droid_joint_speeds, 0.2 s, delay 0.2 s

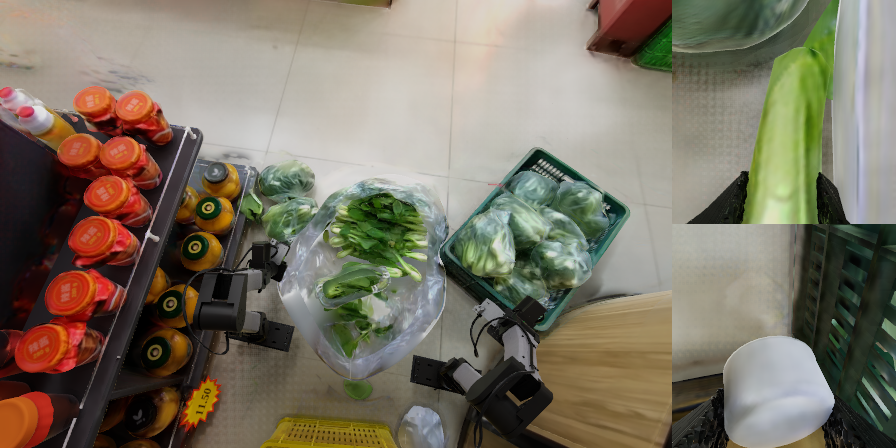R joints -34 79 30 -23 11 -93, 186 -467 124, 13 -33 -93, 81 -50 29, 46. L joints 10 90 16 9 7 21, 242 318 61, 42 -6 -90, -21 -98 -3, 32. Camera 19 46 1213, 34 8 -94, 22 -98 -1

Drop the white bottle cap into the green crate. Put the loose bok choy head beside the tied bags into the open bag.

[0.13, -0.08, 0.52, -0.72, -0.06, 0.42, 0.57, -0.24, -0.62, 0.73, -1.40, -0.05, -0.09, 0.72]
